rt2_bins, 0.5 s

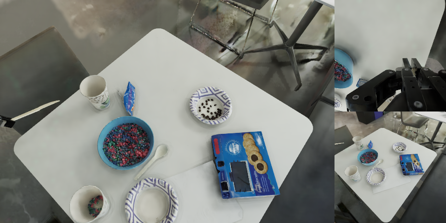R 381 298 161, 34 -18 -92, -2 98 -20, 10. Camera 481 -197 702, 35 30 -89, 65 -76 0

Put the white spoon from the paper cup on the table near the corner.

0 107 142 83 148 94 97 255
